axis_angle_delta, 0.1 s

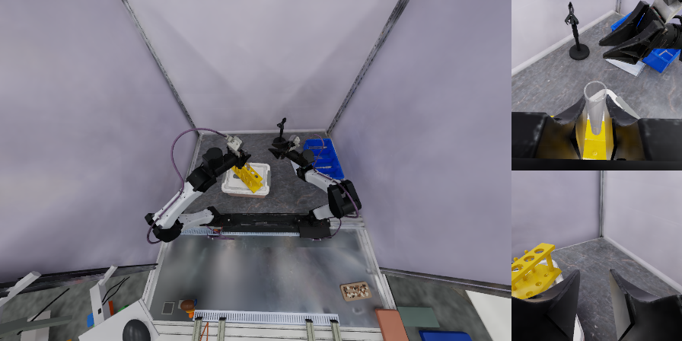R 350 -49 312, 48 84 26, 87 -49 -1, 36. L 243 78 395, 72 -68 -17, -69 -72 -3, 17. Camera -164 12 955, 49 4 -87, 1 -100 -4

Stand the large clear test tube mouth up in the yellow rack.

right gripper: 3.6
left position: 0.1 0.0 -1.1; rotation: -0.69 0.30 0.66 1.4; gripper: 0.0
